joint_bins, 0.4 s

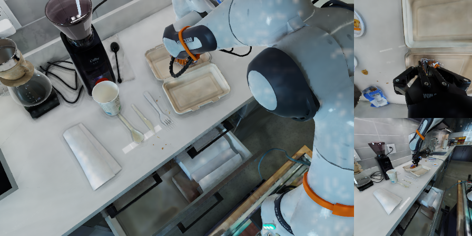R joints 6 26 -18 -110 -5 137 9, 618 -154 48, 0 -20 -98, 27 94 -19, 11. Camera 149 327 836, 34 -29 -89, -63 -77 0

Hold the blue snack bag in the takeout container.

180 129 102 121 56 122 212 0
